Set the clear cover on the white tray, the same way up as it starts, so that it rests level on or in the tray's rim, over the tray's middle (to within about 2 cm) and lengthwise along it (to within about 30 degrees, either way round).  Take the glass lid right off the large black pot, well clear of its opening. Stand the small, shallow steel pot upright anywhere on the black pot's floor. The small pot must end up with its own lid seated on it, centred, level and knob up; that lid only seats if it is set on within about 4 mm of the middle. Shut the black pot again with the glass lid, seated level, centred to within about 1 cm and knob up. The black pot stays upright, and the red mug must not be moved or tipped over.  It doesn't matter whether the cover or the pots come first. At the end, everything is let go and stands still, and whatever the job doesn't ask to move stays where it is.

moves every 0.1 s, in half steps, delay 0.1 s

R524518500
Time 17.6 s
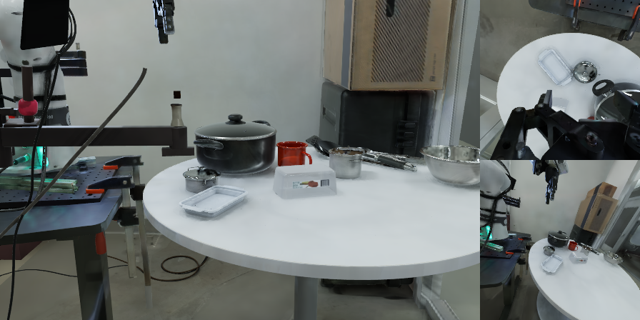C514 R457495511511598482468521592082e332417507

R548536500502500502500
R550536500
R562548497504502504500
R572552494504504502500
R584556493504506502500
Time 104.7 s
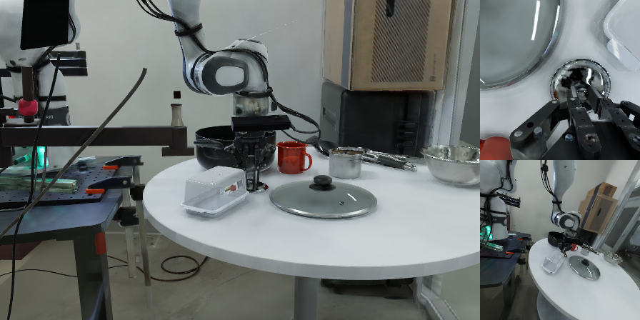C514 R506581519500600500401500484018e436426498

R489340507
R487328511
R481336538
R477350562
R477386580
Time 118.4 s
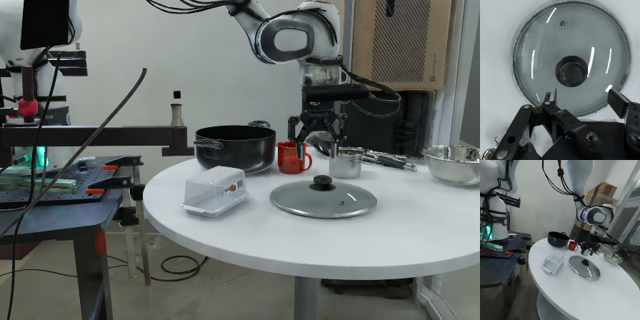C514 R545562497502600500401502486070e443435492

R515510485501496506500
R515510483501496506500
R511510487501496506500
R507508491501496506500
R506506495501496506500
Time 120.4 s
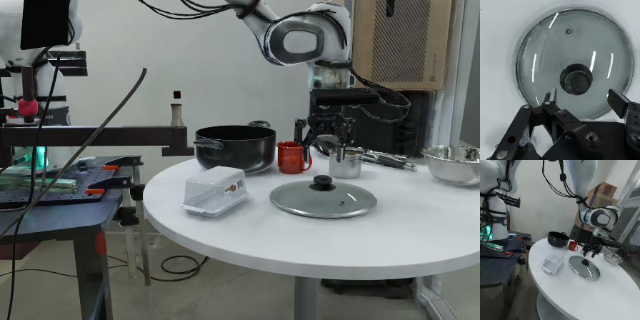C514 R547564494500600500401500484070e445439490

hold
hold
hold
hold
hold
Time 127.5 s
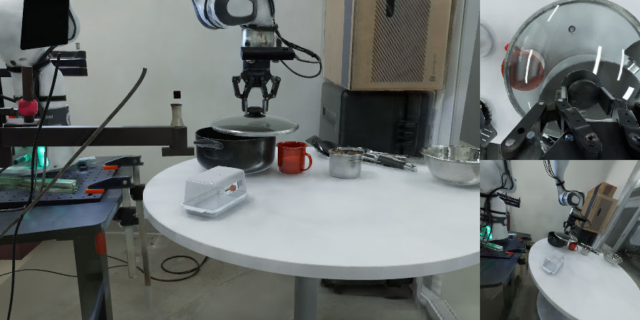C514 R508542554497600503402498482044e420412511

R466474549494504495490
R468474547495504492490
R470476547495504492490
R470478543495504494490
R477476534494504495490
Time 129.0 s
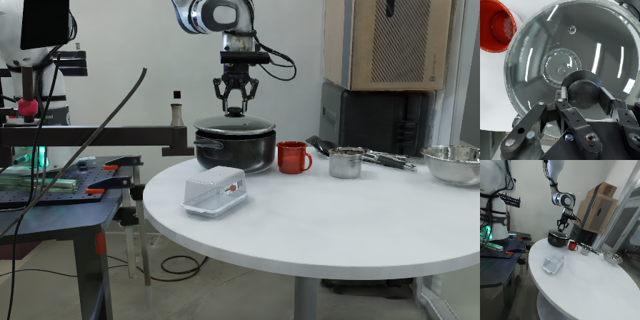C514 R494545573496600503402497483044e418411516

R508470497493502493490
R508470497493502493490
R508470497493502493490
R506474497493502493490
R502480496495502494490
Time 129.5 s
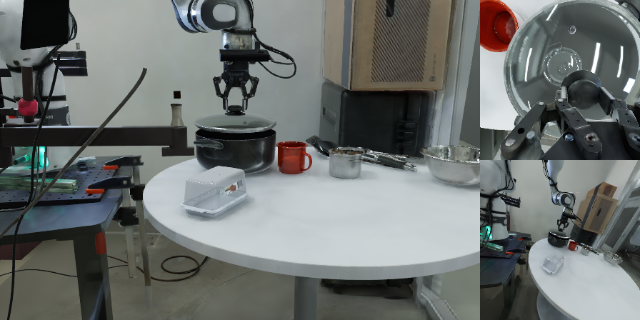C514 R495543574498600502401498484044e417411517

R499490494
R497500492
R497504492
R498506496
R500504498
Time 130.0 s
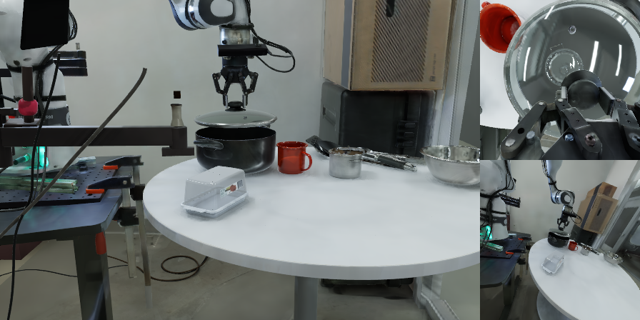C514 R495541573500600500401501484044e414409518

R502502498
R504502500
R504502500
R506516501
R508528501
R508534503
R509536507
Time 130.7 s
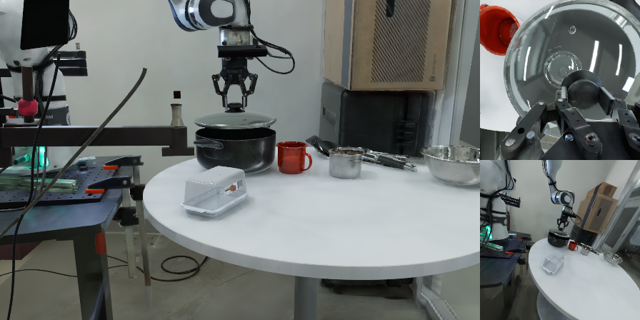C514 R495542572500600499401500484044e415410517

R509534511
R511526515
R514522517
R514522519
R514518519
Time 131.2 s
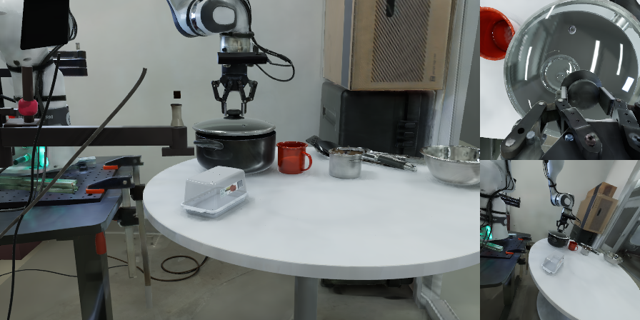C514 R494546571498600498401498484044e418411517

R512522519
R512524519
R512520519
R510516519
R512512517
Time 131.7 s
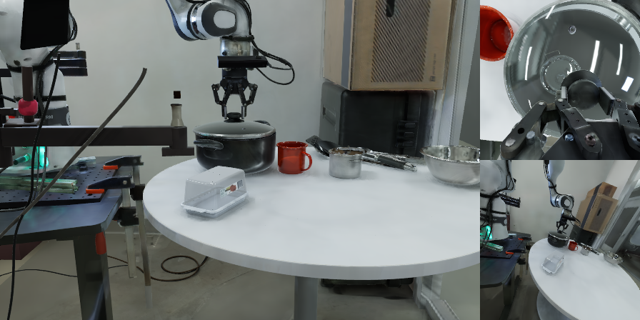C514 R494549571498600498401498484044e419412517

R512510517
R512508517
R512508517
R509508515
R507506511
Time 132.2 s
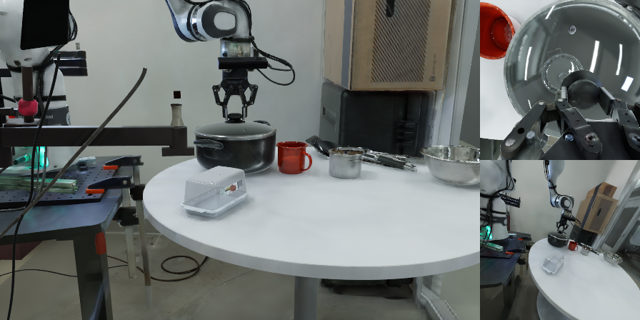C514 R495549572499600499401499484044e420412517

R505504506
hold
hold
hold
hold
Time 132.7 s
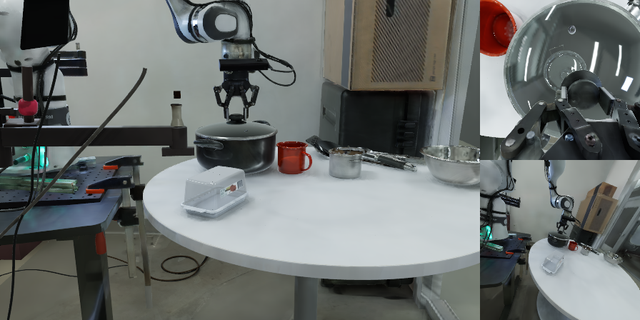C514 R496550573500600501401500484044e421413517

R498500498498498500530
R498500498498498500530
R498500498498500500530
R494502497498500502523
R492506495498500502513
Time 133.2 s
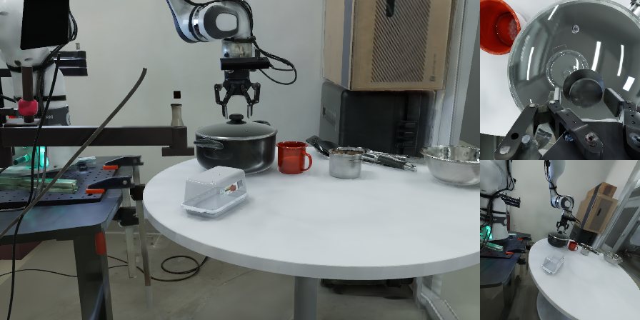C514 R497549574501600501401501484066e421413517

R490506495
R490506495
R490506495
R492504495
R494504497
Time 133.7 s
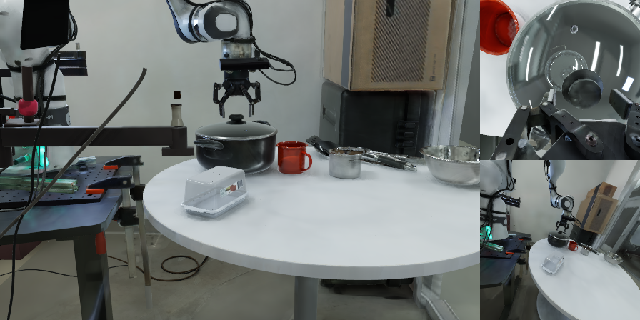C514 R496550574500600500401500484074e421413517

R496502498
hold
hold
R498478498500500500508
R496458496500500500508
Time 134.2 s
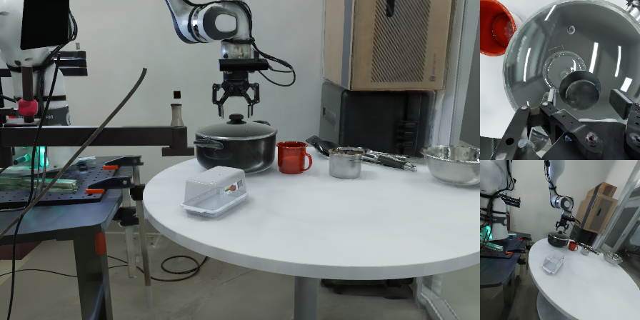C514 R495550573500600500401500484075e421413517

R496422496500500500506
R494392501
R498386502
R502394504
R500430504
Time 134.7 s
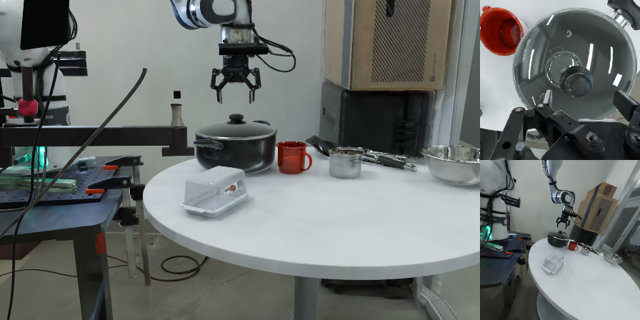C514 R496538573500600498401500485082e413409518

R498460504
R496484504506498503500
R496492504506498503500
R496494504506498503500
R497494506506498503500
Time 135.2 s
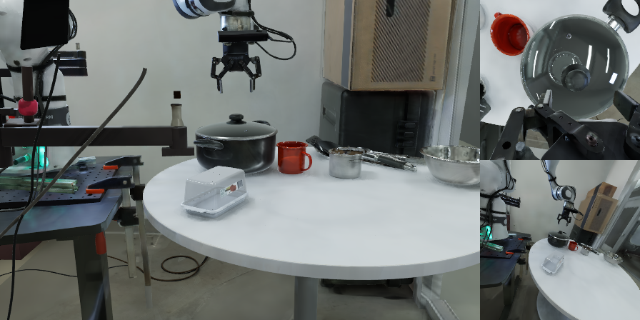C514 R496532572501600497401501485082e408407519

R496494504504498504500
R498494504
R500496502
R502496502
R502496502
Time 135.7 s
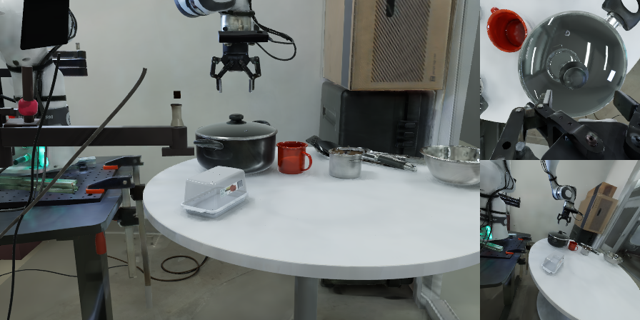C514 R495532573500600500401500484082e408407518

R502496500
hold
hold
hold
hold
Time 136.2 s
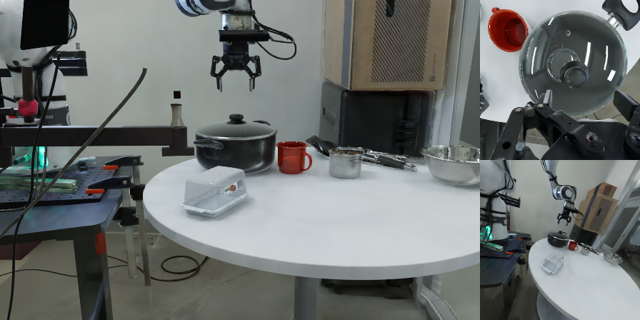C514 R496531573500600500401500484082e408407518

hold
hold
hold
hold
hold
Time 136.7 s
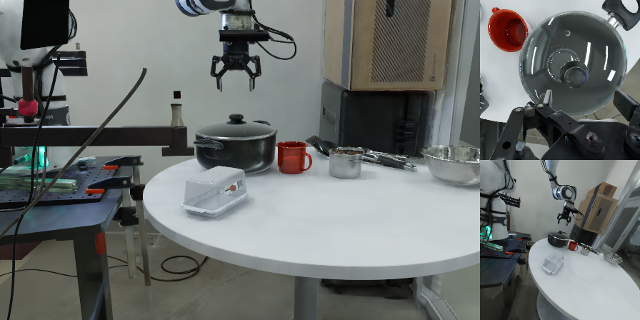C514 R496531573500600500401500484082e408407518

hold
hold
hold
hold
hold
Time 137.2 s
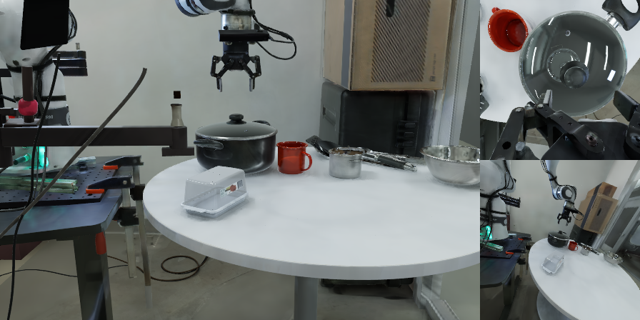C514 R496531573500600500401500484082e408407518

done
